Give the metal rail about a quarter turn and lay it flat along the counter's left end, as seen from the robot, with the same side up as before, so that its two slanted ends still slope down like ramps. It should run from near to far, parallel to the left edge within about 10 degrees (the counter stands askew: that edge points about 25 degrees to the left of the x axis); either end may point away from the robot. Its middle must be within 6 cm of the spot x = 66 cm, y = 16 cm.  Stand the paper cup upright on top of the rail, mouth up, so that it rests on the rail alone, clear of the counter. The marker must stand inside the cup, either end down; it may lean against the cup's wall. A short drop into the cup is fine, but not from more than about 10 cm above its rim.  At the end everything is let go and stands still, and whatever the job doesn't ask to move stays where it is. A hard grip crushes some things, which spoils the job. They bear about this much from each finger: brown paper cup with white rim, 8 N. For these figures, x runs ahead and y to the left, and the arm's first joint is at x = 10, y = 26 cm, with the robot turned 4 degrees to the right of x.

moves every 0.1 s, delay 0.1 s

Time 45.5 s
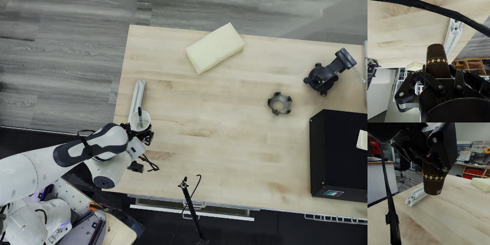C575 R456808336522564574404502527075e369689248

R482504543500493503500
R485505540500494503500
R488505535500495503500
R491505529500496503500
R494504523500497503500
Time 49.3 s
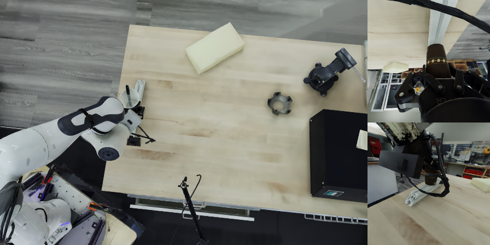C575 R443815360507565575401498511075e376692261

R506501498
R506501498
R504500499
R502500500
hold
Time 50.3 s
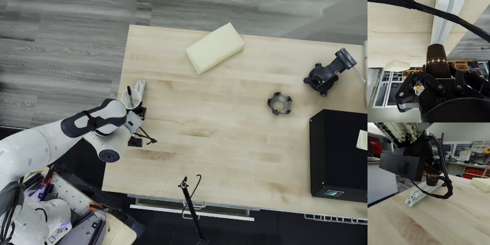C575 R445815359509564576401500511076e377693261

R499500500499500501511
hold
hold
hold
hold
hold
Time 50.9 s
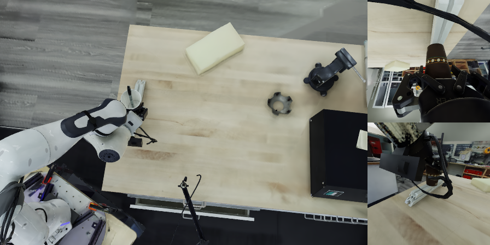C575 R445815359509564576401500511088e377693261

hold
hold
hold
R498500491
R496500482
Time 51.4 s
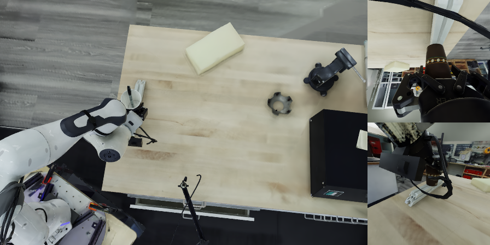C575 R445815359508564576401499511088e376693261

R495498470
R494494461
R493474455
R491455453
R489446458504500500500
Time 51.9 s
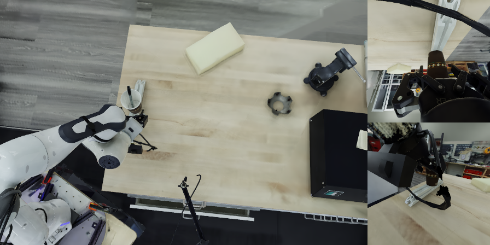C575 R445815350508567574401500512088e374691257

R487445462504500500500
R485461472504499500500
R485478481504499501500
R486491488503499501500
R489499492
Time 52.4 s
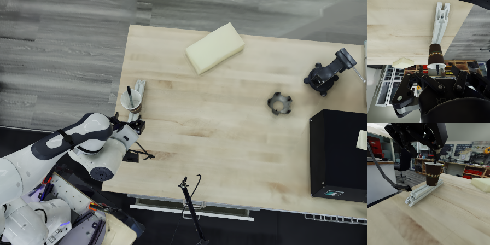C575 R445800341510565575401501513088e363688242

R492500494
R494500495
R495498496
R497497497
R498497498
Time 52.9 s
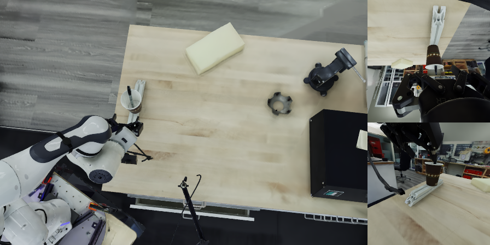C575 R443800340509565576401500512088e362688241

R499498499
hold
hold
hold
hold
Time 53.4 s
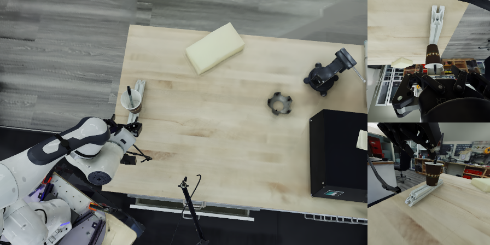C575 R442799339509564576401499512088e361688240

hold
hold
hold
hold
hold
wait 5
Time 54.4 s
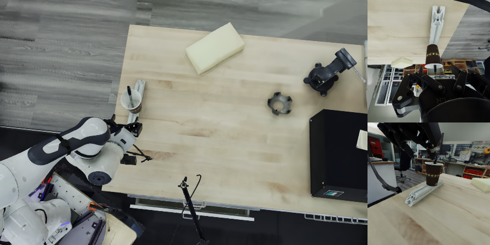C575 R442800339509564576401500511088e361688240

hold
hold
R502499501
R502499501
R502499501
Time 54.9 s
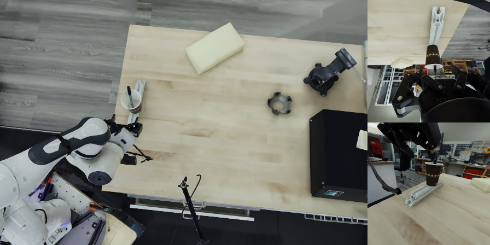C575 R442800339509564576401500511088e361688240

done
